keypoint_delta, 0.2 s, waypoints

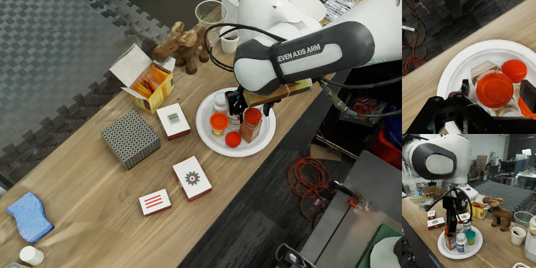R 130 793 476, 6 98 -19, -95 0 -31, 61. Camera 898, 0 88 47, 100 0 0

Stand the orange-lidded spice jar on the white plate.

R501482499495500499504500502
